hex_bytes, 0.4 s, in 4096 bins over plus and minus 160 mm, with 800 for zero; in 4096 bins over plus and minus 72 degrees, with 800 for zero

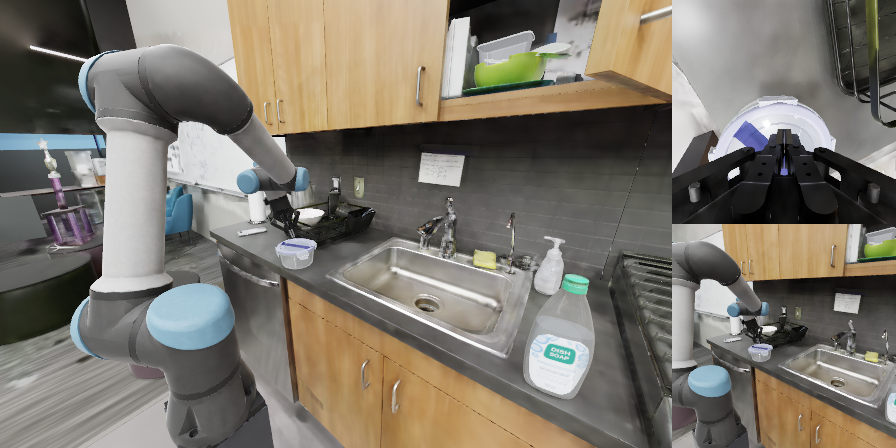R -188 332 928, 27 96 3, 86 -25 43, 1. Camera 568, -1 31 95, 100 3 0

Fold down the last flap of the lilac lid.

2997DA88A7FF949858FFF
